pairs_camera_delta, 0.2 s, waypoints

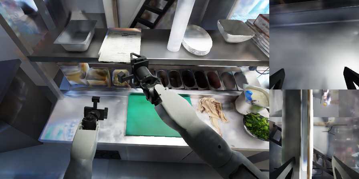R -8 -141 623, -41 -71 58, 0 -63 -78, 56. L -233 125 847, -7 -20 98, 99 10 9, 89. Camera 821, 0 -63 -77

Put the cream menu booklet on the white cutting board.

R: position x=+2 y=+1 z=+1 rotation rx=-0.3 ry=+0.0 rz=+0.1 grip=+1 | L: position x=+1 y=-2 z=+0 rotation rx=+0.0 ry=-0.1 rz=-0.1
